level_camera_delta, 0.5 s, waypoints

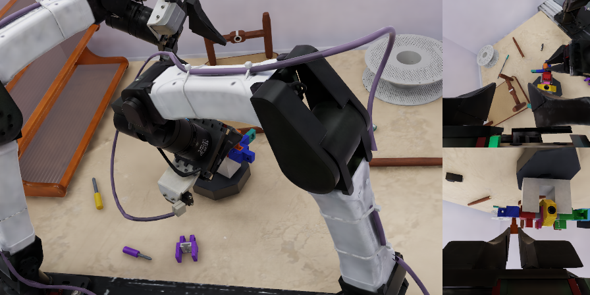R -66 539 522, 36 85 40, -79 5 61, 17. L -85 435 635, 88 39 -27, -44 43 -79, 77. Camera 701, -12 73 68, 99 16 0

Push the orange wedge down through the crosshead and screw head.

R501502499500500500484 L500500500500500500501
